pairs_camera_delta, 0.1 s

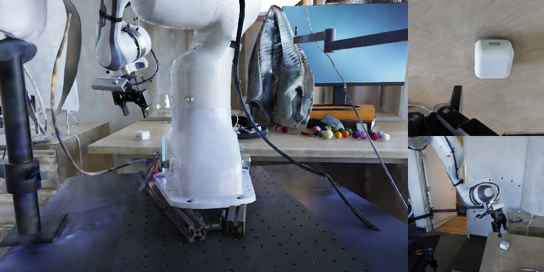R -241 -70 1273, 18 85 49, -86 -10 49, 88. Camera 260, -2 -98 -20

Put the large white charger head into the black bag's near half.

position x=-1 y=+2 z=+1 rotation rx=-0.1 ry=+0.2 rz=-0.3
